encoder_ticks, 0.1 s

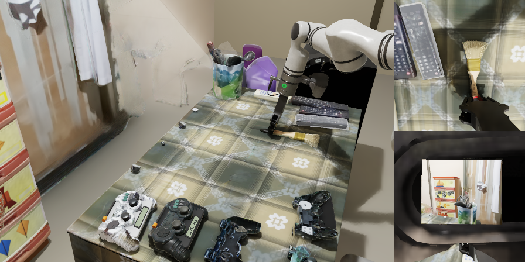R joints -9 121 -57 -103 -103 -59 117, 433 -318 145, 92 27 -27, 28 -96 0, 66. L joints -101 -122 114 24 125 79 -61, 400 -55 18, 19 1 -98, -5 100 1, 20. Camera 146 961 634, 39 -76 -52, -89 -46 0
1949,3419,1403,875,878,1380,3380,66,903,664,3342,2326,3475,2949,1350,20

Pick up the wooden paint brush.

1949,3419,1403,875,878,1380,3380,66,893,660,3339,2312,3473,2946,1354,0
